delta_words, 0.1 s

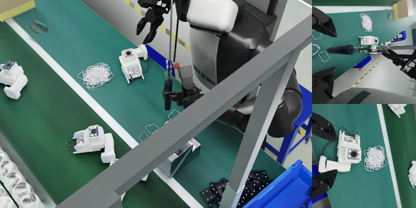R -78 1373 1446, -51 82 -25, -44 0 90, 69. L 82 1256 1023, -23 62 75, 96 0 29, 75. Camera 1545, 0 80 60, 100 0 0

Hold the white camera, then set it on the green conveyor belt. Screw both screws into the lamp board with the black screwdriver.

R right 20 down 24 away 37 cw 7 close 1 L left 8 up 1 away 11 tipaway 0 close 1
